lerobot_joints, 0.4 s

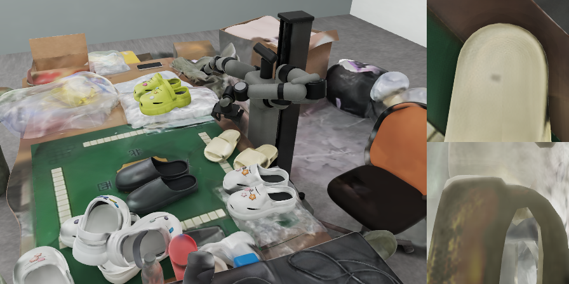R joints -22 76 -73 -26 19 -59 -48, 86 -615 -237, -11 26 -96, 94 -29 -18, 67. L joints -105 85 -87 -132 28 -9 -84, 222 119 108, -25 -26 -93, -72 69 0, 89. Camera 798 1497 1013, -28 -78 -56, -94 34 0
{"right_j1.pos": -22.2, "right_j2.pos": 76.3, "right_j3.pos": -72.9, "right_j4.pos": -26.1, "right_j5.pos": 18.6, "right_j6.pos": -58.9, "right_j7.pos": -47.6, "right_grip.pos": 75, "left_j1.pos": -105.0, "left_j2.pos": 84.6, "left_j3.pos": -87.3, "left_j4.pos": -131.6, "left_j5.pos": 27.7, "left_j6.pos": -9.4, "left_j7.pos": -84.1, "left_grip.pos": 99}

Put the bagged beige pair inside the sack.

{"right_j1.pos": -19.9, "right_j2.pos": 74.1, "right_j3.pos": -68.6, "right_j4.pos": -22.6, "right_j5.pos": 13.6, "right_j6.pos": -61.9, "right_j7.pos": -46.5, "right_grip.pos": 30, "left_j1.pos": -105.0, "left_j2.pos": 84.6, "left_j3.pos": -87.3, "left_j4.pos": -131.6, "left_j5.pos": 27.7, "left_j6.pos": -9.4, "left_j7.pos": -84.1, "left_grip.pos": 99}
